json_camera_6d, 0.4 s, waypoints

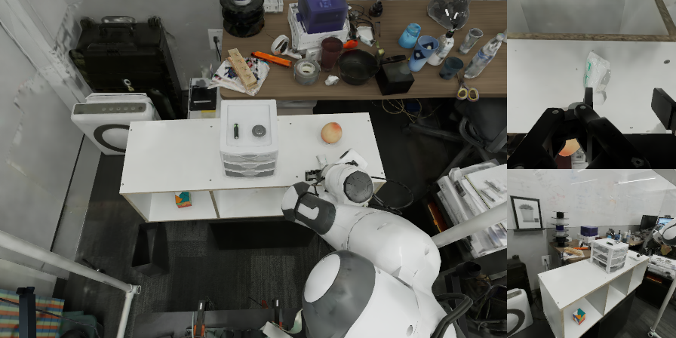R 221 12 1053, -3 -8 100, -100 5 -2, 62. Camera 1315, 0 -46 -89
{"arm": {"position": [0.221, 0.012, 1.053], "rotation": [0.044, 0.996, 0.076, -0.999, 0.046, -0.022], "gripper": 0.062}}

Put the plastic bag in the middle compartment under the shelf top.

{"arm": {"position": [0.241, 0.005, 1.054], "rotation": [0.053, 0.995, 0.083, -0.998, 0.057, -0.037], "gripper": 0.062}}
